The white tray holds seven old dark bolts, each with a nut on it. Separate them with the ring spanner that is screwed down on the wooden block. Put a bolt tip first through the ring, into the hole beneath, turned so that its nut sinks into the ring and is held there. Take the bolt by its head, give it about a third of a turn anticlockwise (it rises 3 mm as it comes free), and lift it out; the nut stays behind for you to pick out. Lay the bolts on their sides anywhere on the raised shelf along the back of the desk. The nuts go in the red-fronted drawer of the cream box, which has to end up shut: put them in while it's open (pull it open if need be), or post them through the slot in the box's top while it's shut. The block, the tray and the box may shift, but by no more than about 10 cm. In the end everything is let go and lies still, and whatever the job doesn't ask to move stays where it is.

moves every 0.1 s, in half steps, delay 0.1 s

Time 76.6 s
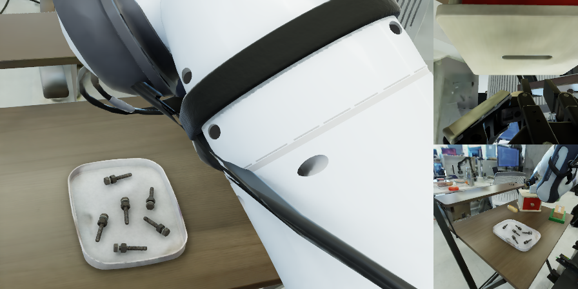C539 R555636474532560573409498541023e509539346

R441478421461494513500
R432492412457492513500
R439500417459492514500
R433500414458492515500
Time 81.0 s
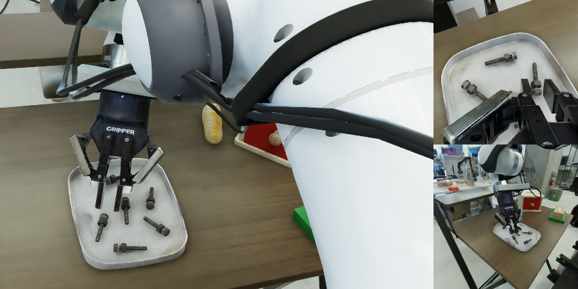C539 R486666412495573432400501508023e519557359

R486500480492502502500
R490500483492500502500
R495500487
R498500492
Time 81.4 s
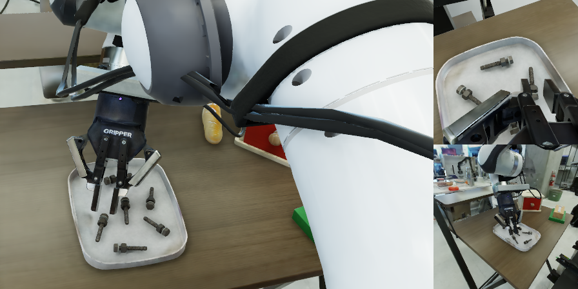C539 R485666410493571430400500509023e519558359

hold
hold
hold
hold
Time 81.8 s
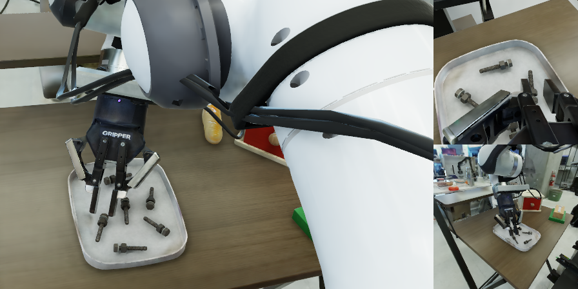C539 R484666409493570429400500509023e519558359

hold
R501504497
R502510495
R501514493
R502516492
R502518492
R502518495
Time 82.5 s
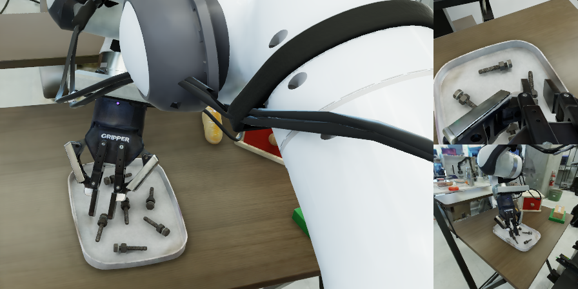C539 R484667408494570429400500509023e519559359

R501518497
R502520499
R501516502
R499514503
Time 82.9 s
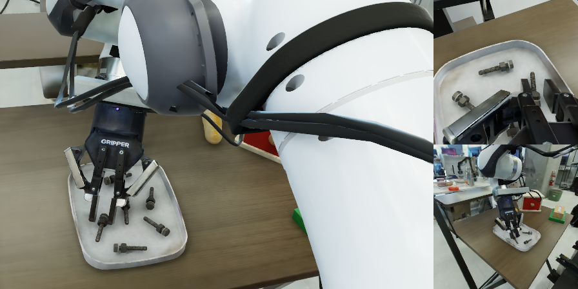C539 R484669407494569428400501509023e518560359

R498512505
R498510505
R498510505
R498510505
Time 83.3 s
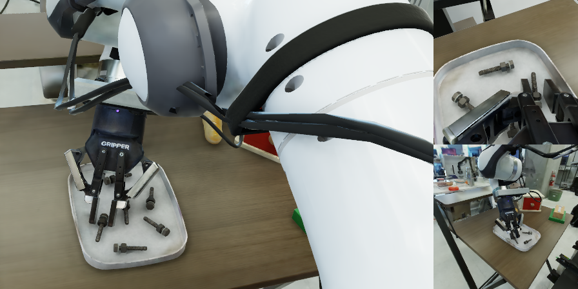C539 R484669407494569428400501509023e518560359

R500508504
R500506500
hold
hold
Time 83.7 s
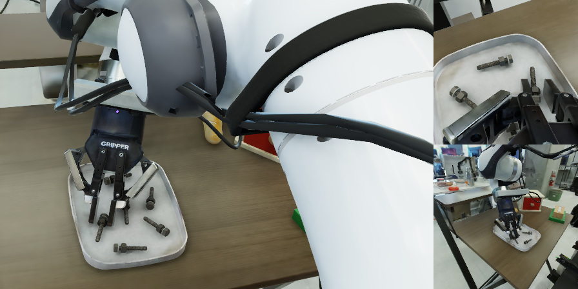C539 R484671408494570429400500509023e518560359

R501498497
R501496497
R502494499
R502494499
R502494499
R502494499
R502494499
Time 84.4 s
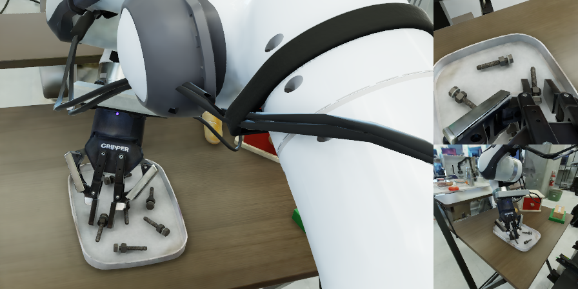C539 R484671408494570429400500509023e518560359

R500496500
hold
hold
hold
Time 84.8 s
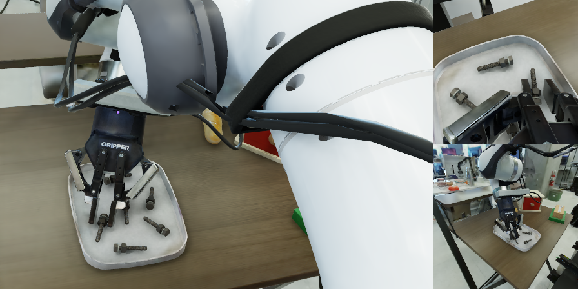C539 R484670408494570429400500509023e518559359

hold
hold
R500500500502500499477
R500500500502500499477
R500500500499500498481
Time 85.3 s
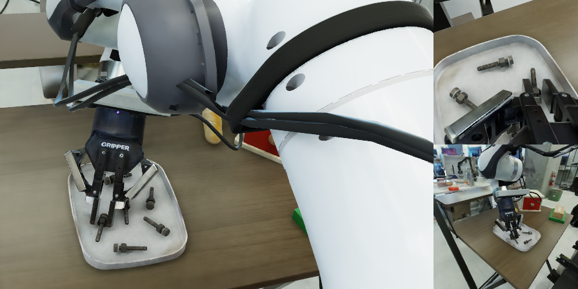C539 R484671408494571430400500509013e518559359

R502498499499500498487
R502498499499500498487
R503500501499500498487
R503484501
R503466501
R504446500503498498490
R508428498505496497490
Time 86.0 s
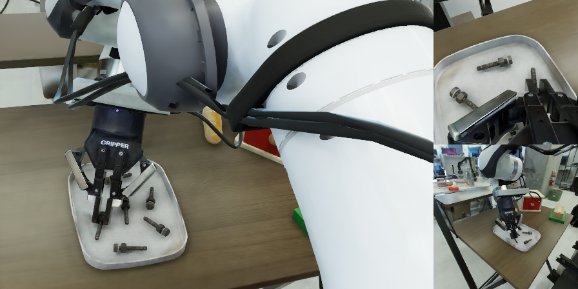C539 R484668409493571430400499509013e518556358

R529416498514492497490
R548412500520488495490
R577418502530484497490
R596424503536482498490
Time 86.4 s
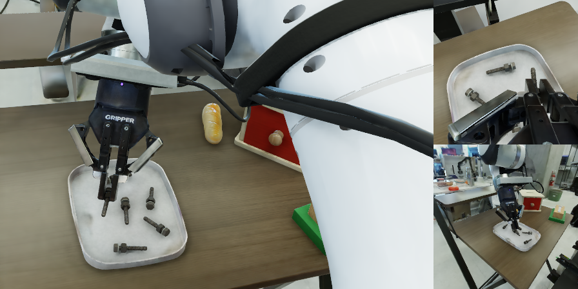C539 R487658411496576435400500506013e519547355

R603438499537482500490
R603448495537482500490
R589460491532482500490
R587466492534482499490
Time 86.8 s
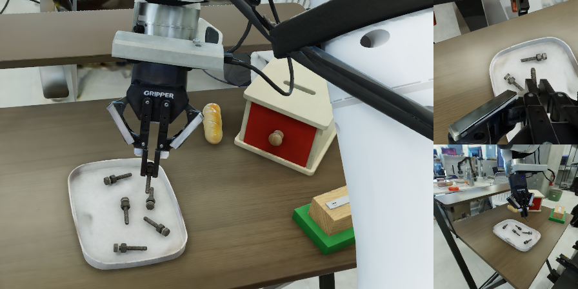C539 R501649414500587450400500499013e522529347

R586470497537480500490
R576472501533482502490
R578472504536480503490
R583470508539480503490
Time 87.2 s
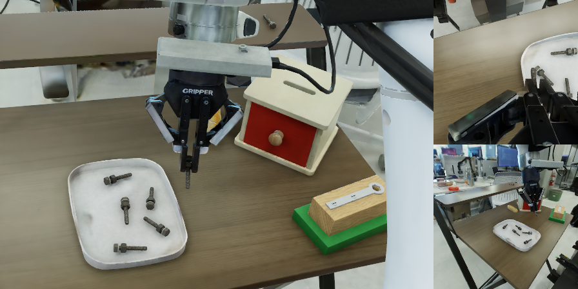C539 R514646415502594466400500492013e527517339

R572474510533482502490
R577472510534482504490
R580472515538480506490
R570474518532482505490
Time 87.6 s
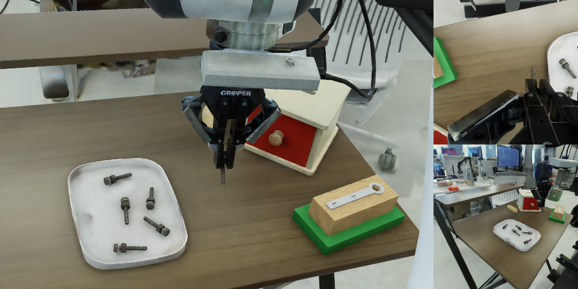C539 R525643416502598482401500485013e532509331

R577474519535480505490
R582472523538480506490
R572476521533482506490
R576476521534482508490
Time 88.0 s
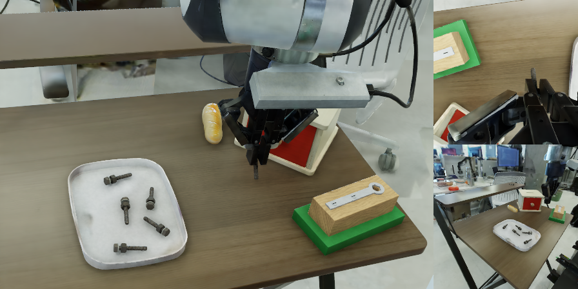C539 R539641418500600502403500476013e539504325

R579476526536482512490
R567476529534484511490
R572478530534482511490
R574478534535482510490
